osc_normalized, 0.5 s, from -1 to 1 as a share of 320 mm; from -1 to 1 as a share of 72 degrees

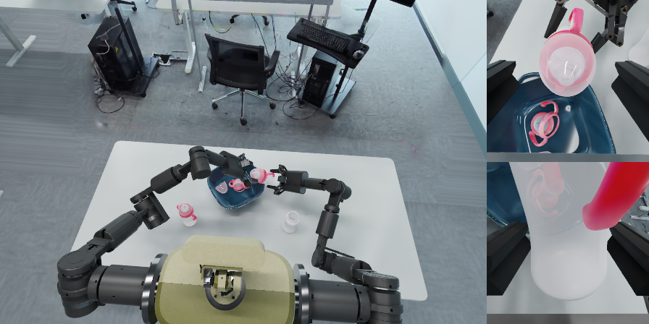R 547 -135 153, 40 65 -65, 90 -14 42, 64. L 513 -52 258, 24 -60 -76, -95 -29 -7, 75. Camera -80 -42 1289, 53 3 -85, 7 -100 1

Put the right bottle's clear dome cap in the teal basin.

[0.000, 0.000, 0.000, 0.000, 0.000, 0.000, 0.41, 0.026, -0.040, -0.063, 0.000, 0.000, 0.000, -0.99]
